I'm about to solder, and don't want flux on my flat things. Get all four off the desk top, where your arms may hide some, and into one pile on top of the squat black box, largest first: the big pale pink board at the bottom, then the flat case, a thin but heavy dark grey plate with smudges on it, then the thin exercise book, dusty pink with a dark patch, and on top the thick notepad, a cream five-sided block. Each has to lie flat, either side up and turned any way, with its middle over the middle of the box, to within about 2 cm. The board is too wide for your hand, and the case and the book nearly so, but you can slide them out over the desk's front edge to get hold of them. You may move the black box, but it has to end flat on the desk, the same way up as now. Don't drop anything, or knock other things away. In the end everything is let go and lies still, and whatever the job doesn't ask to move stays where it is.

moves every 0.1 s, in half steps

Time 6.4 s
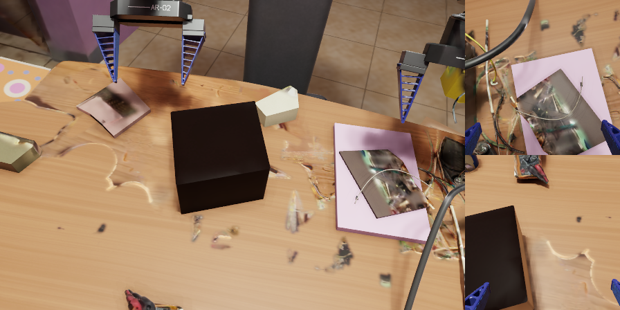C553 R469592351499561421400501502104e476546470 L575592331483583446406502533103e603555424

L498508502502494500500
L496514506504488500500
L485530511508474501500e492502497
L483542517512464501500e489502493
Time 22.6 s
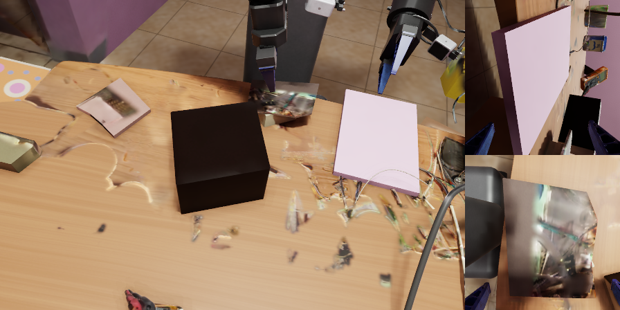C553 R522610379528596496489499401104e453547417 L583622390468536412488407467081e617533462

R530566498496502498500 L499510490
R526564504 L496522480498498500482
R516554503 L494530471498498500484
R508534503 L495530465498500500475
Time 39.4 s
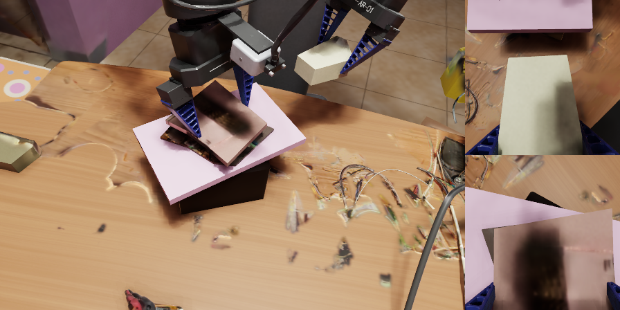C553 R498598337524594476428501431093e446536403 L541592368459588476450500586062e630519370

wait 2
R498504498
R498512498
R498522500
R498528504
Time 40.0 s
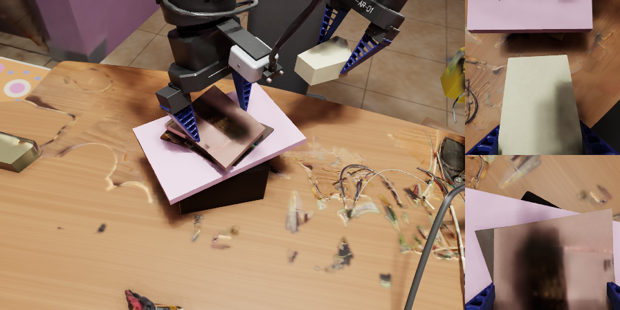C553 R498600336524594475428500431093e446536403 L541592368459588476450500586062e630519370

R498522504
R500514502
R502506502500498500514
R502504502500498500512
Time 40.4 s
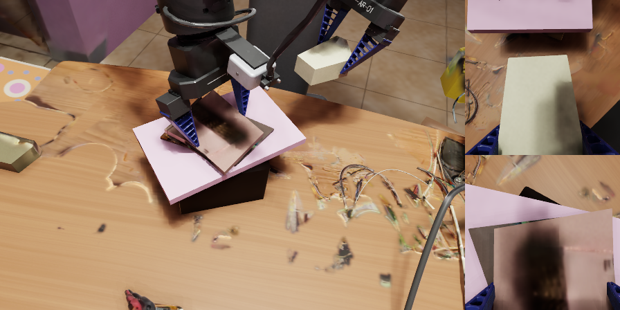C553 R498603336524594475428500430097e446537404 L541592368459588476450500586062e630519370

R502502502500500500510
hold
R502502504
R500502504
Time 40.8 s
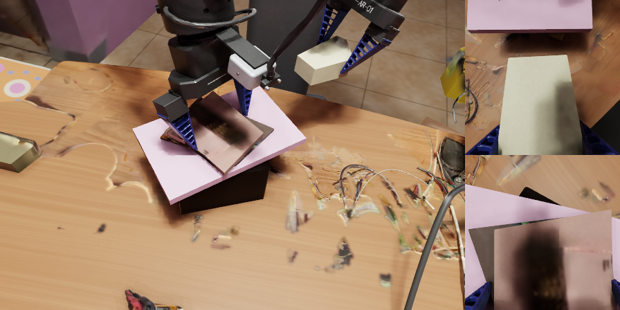C553 R498603336524594475428500430103e446537404 L541592368459588476450500586062e630519370

hold
R500492502
R500484502
R486470505498504500500
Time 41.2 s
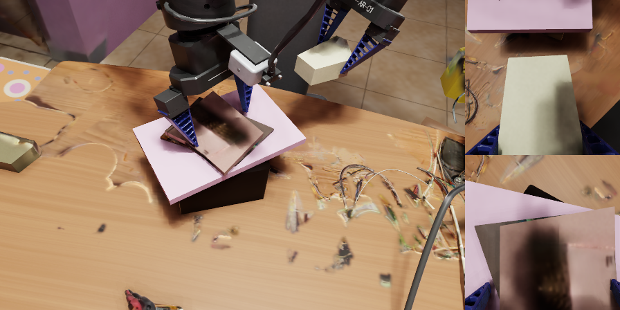C553 R497601338524594476428500431103e445536405 L541592368459588476450500586062e630519370

R471460510496506498500
R444462526494510498500 L491500493
R423466540494516496500 L481500488
R403472552494520496500 L462500471
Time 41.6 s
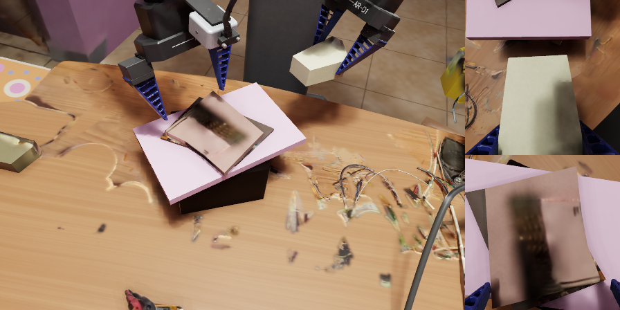C553 R485594344524593471422500437103e435533415 L538592367459588477450499586062e627520368

R395476556492522495500 L447502462500498498490
R391478559492522495500 L430500446
R391478559492522495500 L420502441
R399480552492520495500e473456614 L417502437498498500490
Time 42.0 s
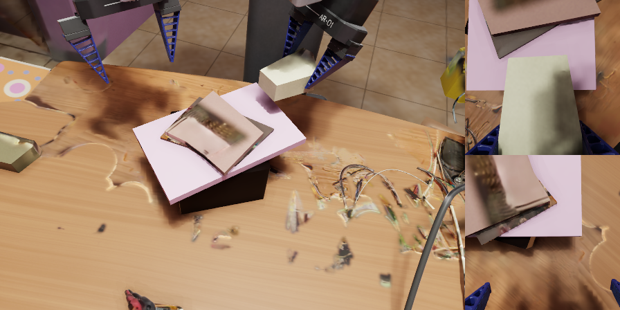C553 R466590354522590463414500448103e424525436 L525593359460589477449499586062e615522362

R410482549494518498500e486460601 L417502437e423518484
R435486535494514498500 L419502437498496500490e423516488
R456490523496510500500 L419502439
R477496510 L428502444
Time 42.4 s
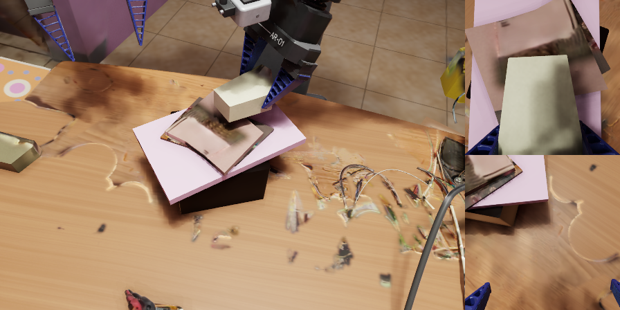C553 R452587362520588458410500457103e423519451 L506593346460588476448500585062e597525359

R492498501 L438502449
L459502465498496500490
L470500475
L489502487
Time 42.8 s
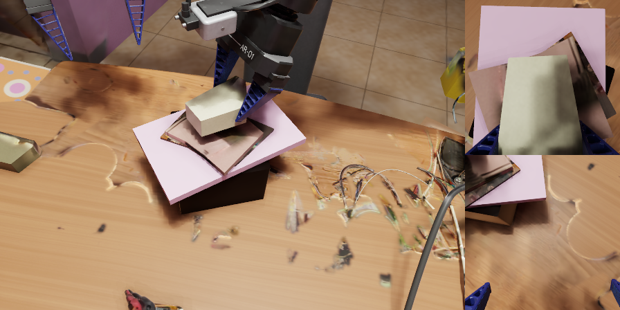C553 R452587362520588458409500458103e423519452 L498593341460588475446500584062e589524358

L496500494
hold
hold
L502508498
L502516498
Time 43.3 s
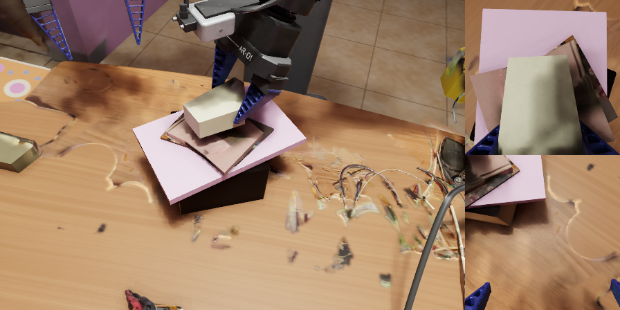C553 R451587362520588457409500458103e423519452 L497594340460588474446500584062e588524358

L502524500
L502528500
L502522500
L502514500
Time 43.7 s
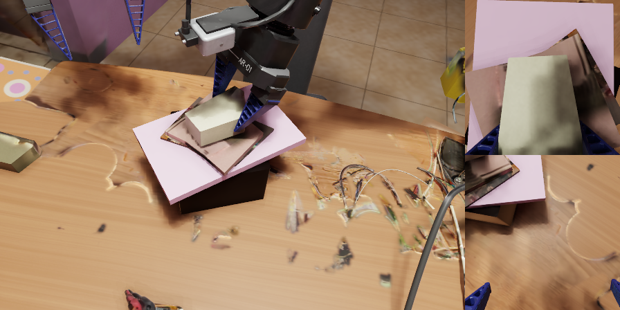C553 R451587362520588457409500458103e423519452 L498598340460588474446500584062e588526359

L500506500500502500530
L500504500500502500530
L502504500500500498525
L504504498500500498506
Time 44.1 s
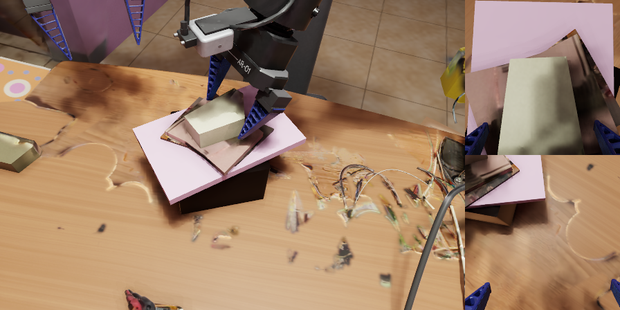C553 R451587362520588457409500458103e423519452 L497598340460588475447500585091e588526359

hold
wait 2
L502494500
L500486500
L504470502
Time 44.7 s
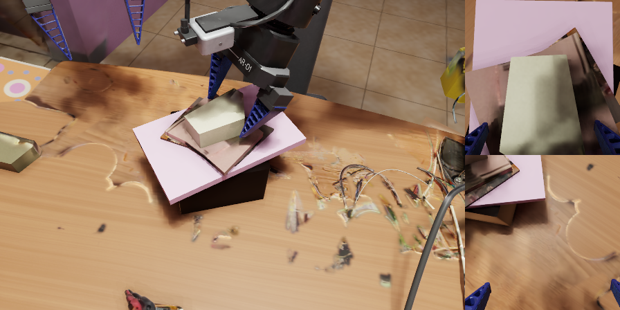C553 R451587362520588457409500458103e423519452 L498597340461588475447500585091e588525359

L510460503
L531458511500496502500
L549458518
L576470528500496502500
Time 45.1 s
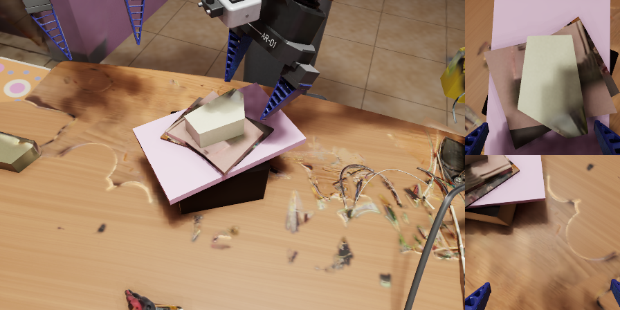C553 R451587362520588457409500458103e423519452 L504590342461588474445500584091e594523357

L593480536500496504500e596510524
L607488541498494502500e607512537
L607488543500494502500
L607486543500496502500
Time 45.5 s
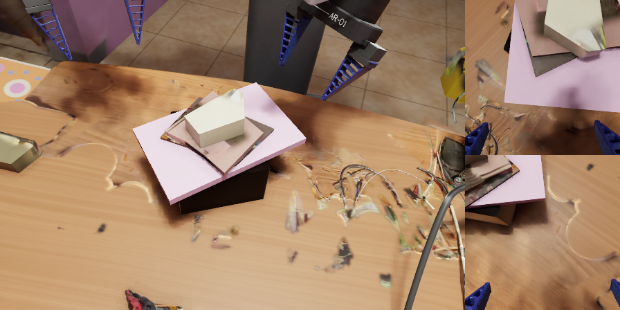C553 R451587362520588457409500458103e423519452 L529586349461587471441501581091e618522364

L607486541500494504500
L595488540500494504500
L583490535
L556492525e559476545
